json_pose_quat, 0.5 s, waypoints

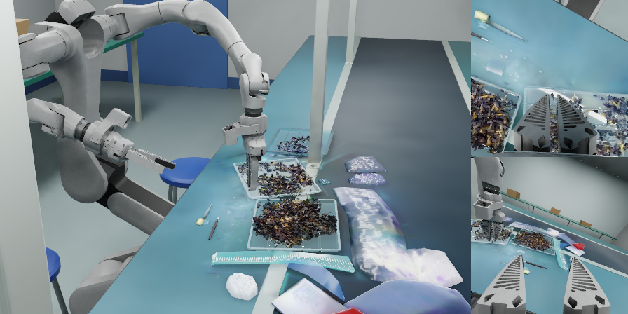R 370 -255 188, 94 1 -34, 12 -94 31, 119. L 544 51 23, 0 -1 -100, -45 89 -1, 18. Camera 927 -1674 805, -23 90 -36, 97 25 0
{"right": {"position": [0.370, -0.255, 0.188], "rotation": [0.093, 0.808, 0.140, 0.565], "gripper": 0.119}, "left": {"position": [0.544, 0.051, 0.023], "rotation": [0.002, 0.233, -0.973, 0.004], "gripper": 0.018}}

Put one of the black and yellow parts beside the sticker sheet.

{"left": {"position": [0.545, 0.052, 0.018], "rotation": [0.000, 0.234, -0.972, 0.002], "gripper": 0.020}}
